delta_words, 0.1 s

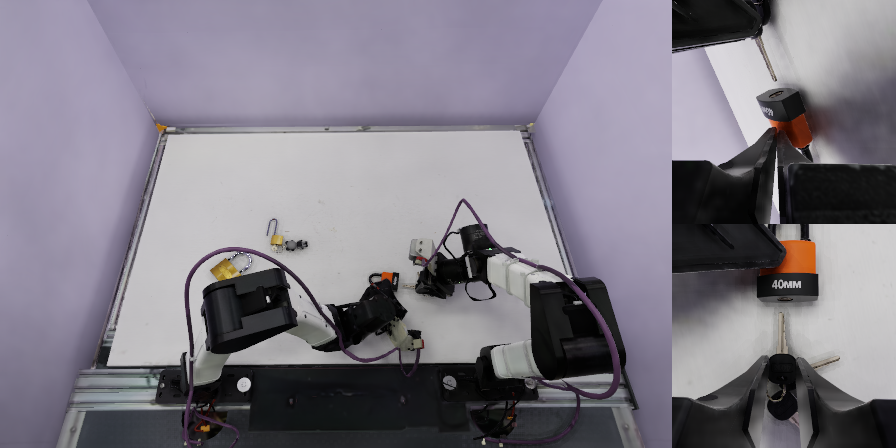R 186 922 380, -74 66 14, 20 2 98, 23. L 108 922 379, 61 52 60, -37 86 -36, 0. Camera 953, -1 86 51, 100 2 0

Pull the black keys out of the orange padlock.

R right 1 up 2 near 2 tipaway 0 close 23 L right 4 up 23 near 1 cw 1 tipright 1
